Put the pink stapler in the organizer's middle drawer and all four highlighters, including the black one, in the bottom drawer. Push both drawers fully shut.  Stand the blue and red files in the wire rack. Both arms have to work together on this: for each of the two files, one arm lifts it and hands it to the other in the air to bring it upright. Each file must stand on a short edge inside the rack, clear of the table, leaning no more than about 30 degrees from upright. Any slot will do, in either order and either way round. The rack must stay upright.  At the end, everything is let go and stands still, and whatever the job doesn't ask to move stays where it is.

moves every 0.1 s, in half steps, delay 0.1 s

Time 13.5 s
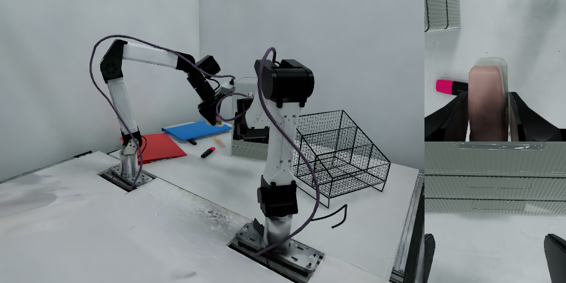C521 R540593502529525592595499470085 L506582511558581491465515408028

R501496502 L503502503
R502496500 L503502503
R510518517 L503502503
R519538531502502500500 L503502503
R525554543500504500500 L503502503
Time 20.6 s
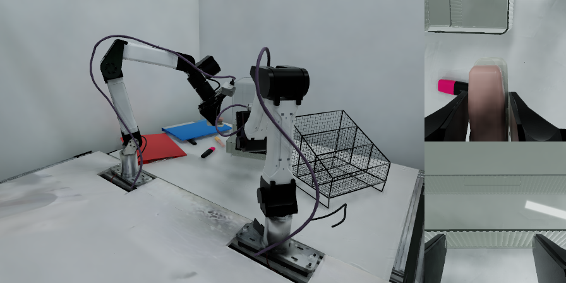C521 R540601498531524592595500468066 L506582511558581492466516407027

R503506497
R503504497
R503504497
R503504497
R503504497
R502506499
R504504499
R504504499
R504504499
R502504499
R502504499
R504506499
R502504499
R502504499
R502504499
R504504499 L552518498500494508490
R502504499 L604534496502486517490
R502504499 L634546505504482519490
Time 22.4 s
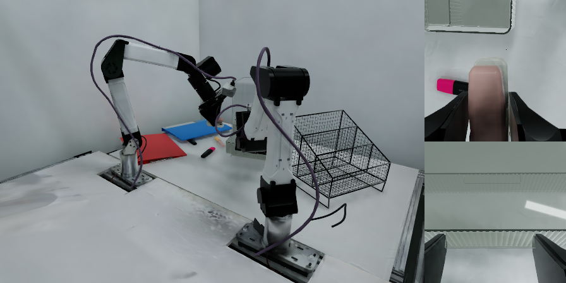C521 R540601497531524592595500468066 L508585511556583493466514407027

R502504499 L640536515505478514490
R502504499 L599516525509480504490
R504504499 L571498529511484496490
R502504499 L546500523514490491490
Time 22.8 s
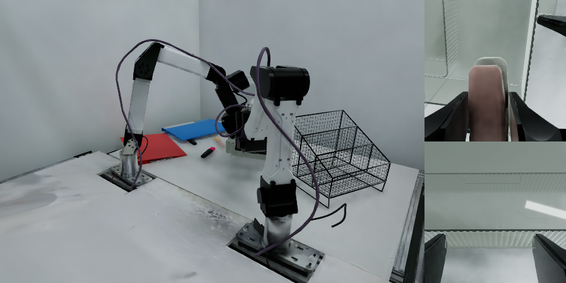C521 R540601497531524592595500468066 L525597511544590496470510405027

R502504499 L537510519515496489490
R502504499 L536518515515498487490
R502504499 L530530513515500489490
R502504499 L522538511514500493490
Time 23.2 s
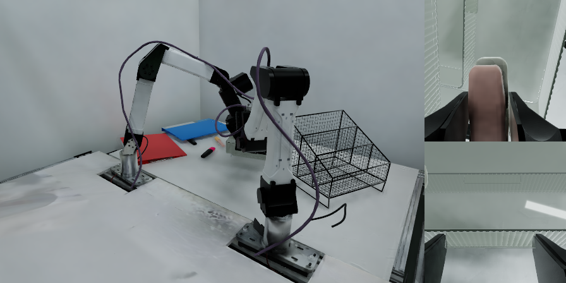C521 R540601497531524592595500468066 L529600514546589503474517405027

R502504499 L522536511512502493490
R502504499 L519528508512502495490
R502504499 L519516507510502492490
R504504499 L519502505508504492490
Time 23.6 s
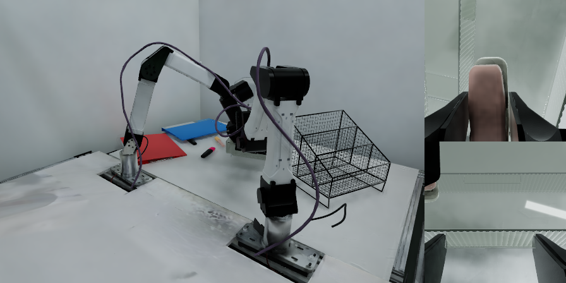C521 R540601497531524592595500468066 L529606515546589506474519405027

R502504499 L518496504506504493490
R502504499 L516494504506504493490
R502504499 L514494503505504495490
R502504499 L512494503505504495490
